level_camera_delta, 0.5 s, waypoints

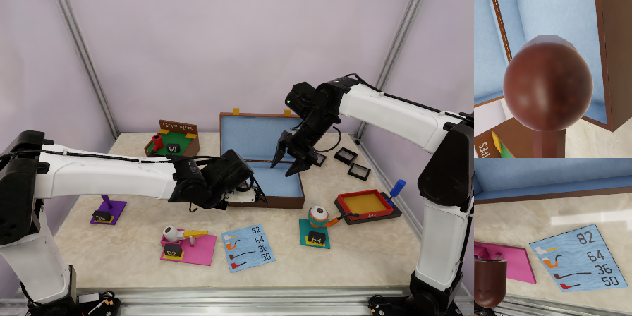R 125 436 469, -46 88 -8, 87 43 -25, 43. L -33 480 452, 12 64 76, -20 77 -61, 7. Camera 638, 1 65 76, 100 -1 0

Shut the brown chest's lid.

R495495525532507484501 L410500490476474489493
